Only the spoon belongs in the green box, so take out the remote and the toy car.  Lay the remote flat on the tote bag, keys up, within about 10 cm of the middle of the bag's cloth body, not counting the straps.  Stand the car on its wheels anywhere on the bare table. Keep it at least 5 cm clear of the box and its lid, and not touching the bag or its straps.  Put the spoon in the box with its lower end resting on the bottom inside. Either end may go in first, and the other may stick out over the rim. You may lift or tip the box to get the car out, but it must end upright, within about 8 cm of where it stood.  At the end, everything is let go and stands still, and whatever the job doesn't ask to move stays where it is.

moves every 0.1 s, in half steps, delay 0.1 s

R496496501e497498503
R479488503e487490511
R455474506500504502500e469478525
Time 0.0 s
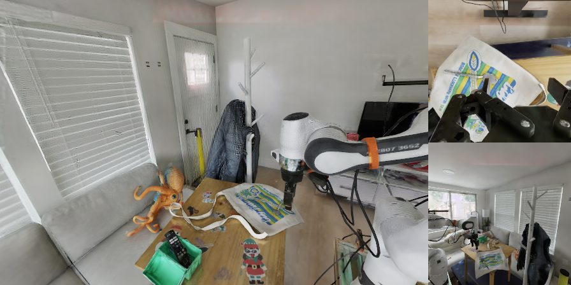C522 R568623383507599508452511413088e666544318

R422456508501506502500e448466543
R387444507501510502500e423454561
R355438505500512502500e395446577
R328438503498514501500e369444587
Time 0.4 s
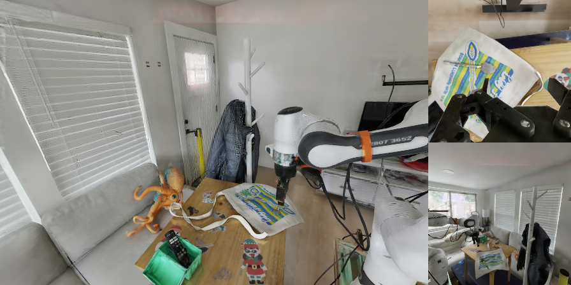C522 R558616384505599510449511415088e660541323

R305442499496516501500e343450593
R284450490496516501500e324460597
R270462481493518502500e306474592
R261478468491518502500e296492586
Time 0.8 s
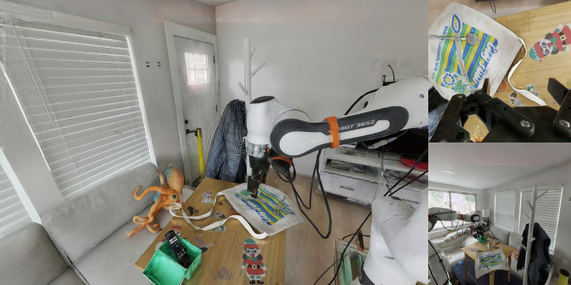C522 R531608383502599510443510418088e641535334

R259492457491520502500e288510576
R262508446490520500500e286530567
R271520435490520500500e291548556
R285532427488520499500e300562542
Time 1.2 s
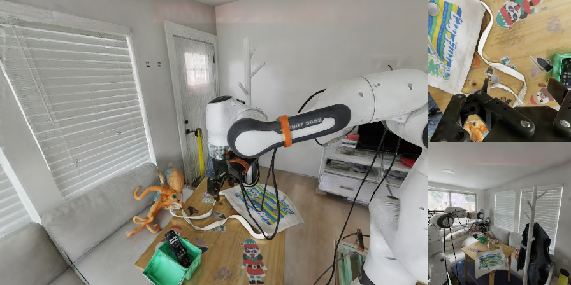C522 R498608376500600508436506423088e616536343

R307540424488520499500e316574529
R329544425490518500500e335580517
R356544432490518498500e358580508
R383538440492516498500e382576504
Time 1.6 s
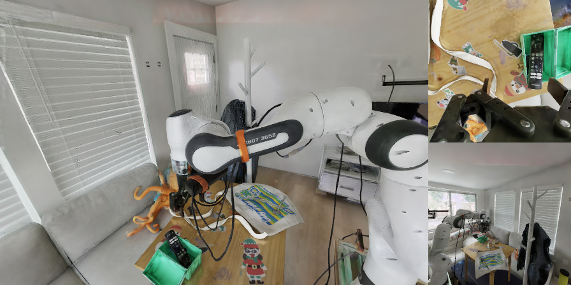C522 R472616365499600505430502428088e593544347

R409530451492512498500e407564500
R438518466494510499500e435548498
R464504479494508499500e459532500
R482494487495506497500
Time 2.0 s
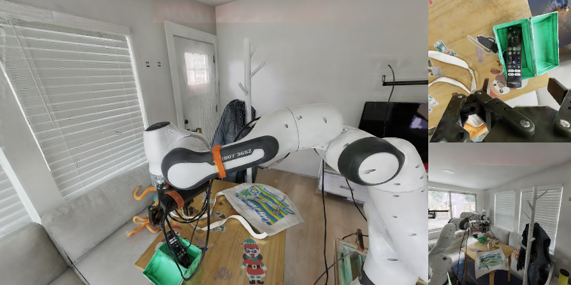C522 R461621359499600503427501431088e582551347

R494490492497504497500
R498490493
R500494492
R502496492
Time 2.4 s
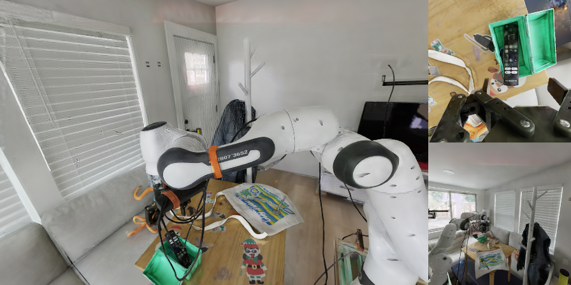C522 R460620359499600503427501432088e580553347

R502498492
R499500496
hold
hold
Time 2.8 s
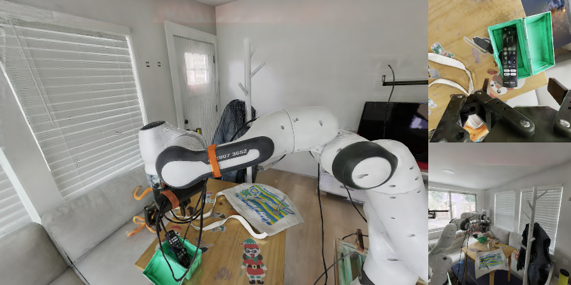C522 R460620358500600502426501432088e580553347

hold
hold
hold
hold
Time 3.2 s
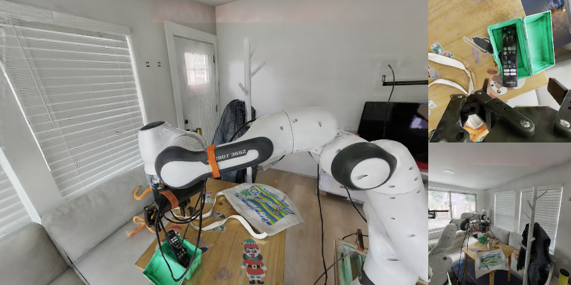C522 R460620358500600502426501433088e579554347

R488518514500500500493
R476536529500498500493
R465560541500498500484
R458572543500496502490
R455572540499496504491
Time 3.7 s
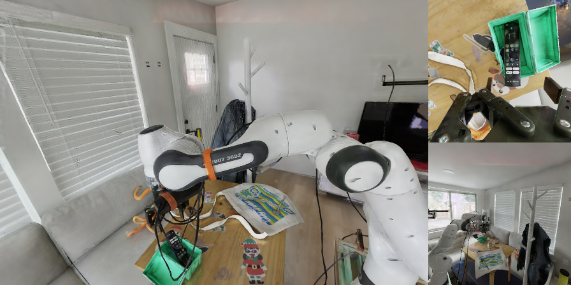C522 R458626362502600502425503434070e576557348

R464552530499496504500
R472542520499494504495
R478534513499494506495
R483532510499494506495
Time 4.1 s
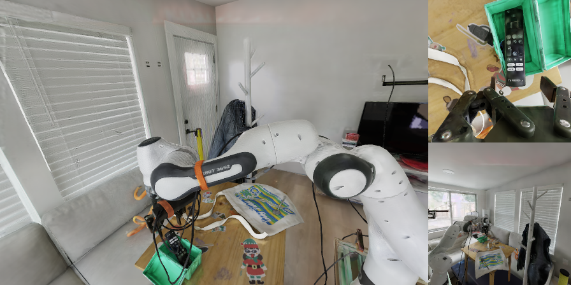C522 R455635365502600502425503434065e572561349

R487530511499494506500
R491528510499494504500
R494526509499496504500
R494526509499496504500
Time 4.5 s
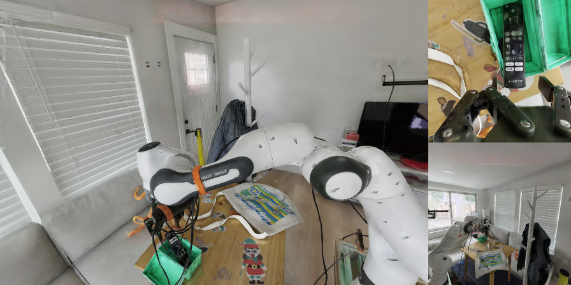C522 R453639365502600502425503433065e571563349

R496526509499496506500
R496526509499496506500
R498520508499496504500
R501514506499496504500
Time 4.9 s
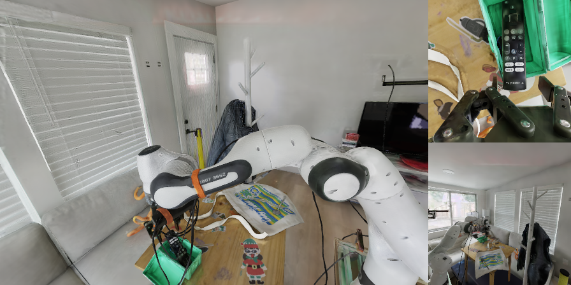C522 R453641366502600502425502433065e571563350

R501508506499494504500
R501506506499494504500
R501506506499494504500
R501506506499496504500
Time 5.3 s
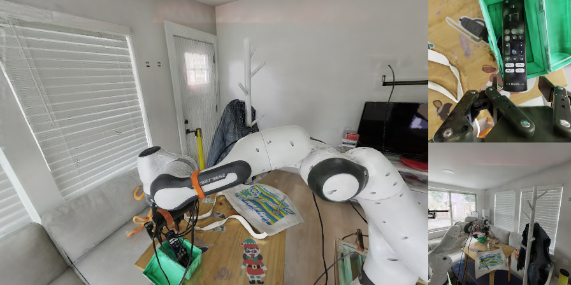C522 R452642366501600502426502433065e570564350

R503504505
R504502501
R505498497
R505494495
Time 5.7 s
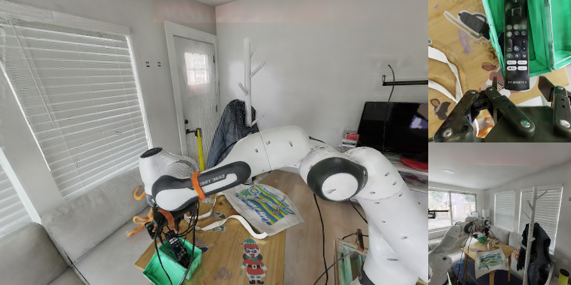C522 R452643367500600501427501432065e571563350

R505492495
R505494497
R504496499
hold
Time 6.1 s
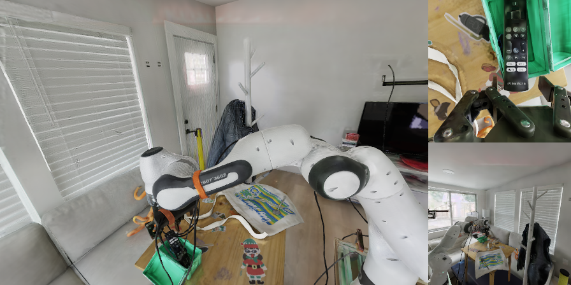C522 R453642366500600501427501432065e571563350

hold
hold
hold
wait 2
R498500501500500500460
